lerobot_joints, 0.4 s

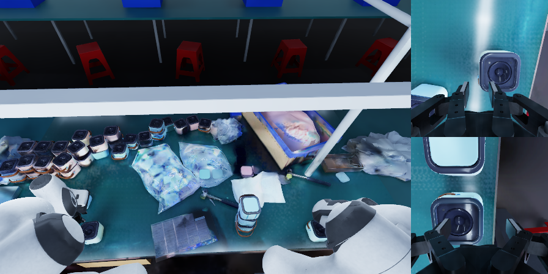R joints -38 -9 -19 -166 -7 158 -6, 194 -586 95, 0 0 -100, -100 0 0, 80. L joints 16 -9 24 -155 7 147 73, 313 555 142, 0 0 -100, -99 -11 0, 30. Camera -61 11 1114, 65 -4 -76, -5 -100 1
{"right_j1.pos": -38.3, "right_j2.pos": -8.5, "right_j3.pos": -19.4, "right_j4.pos": -166.0, "right_j5.pos": -7.4, "right_j6.pos": 157.6, "right_j7.pos": -5.6, "right_grip.pos": 94, "left_j1.pos": 15.9, "left_j2.pos": -8.7, "left_j3.pos": 24.4, "left_j4.pos": -154.9, "left_j5.pos": 6.8, "left_j6.pos": 146.8, "left_j7.pos": 72.9, "left_grip.pos": 35}

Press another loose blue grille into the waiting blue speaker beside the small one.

{"right_j1.pos": -39.8, "right_j2.pos": -15.3, "right_j3.pos": -18.4, "right_j4.pos": -166.7, "right_j5.pos": -10.2, "right_j6.pos": 151.6, "right_j7.pos": -3.6, "right_grip.pos": 94, "left_j1.pos": 15.9, "left_j2.pos": -8.7, "left_j3.pos": 24.4, "left_j4.pos": -154.9, "left_j5.pos": 6.8, "left_j6.pos": 146.8, "left_j7.pos": 72.9, "left_grip.pos": 35}
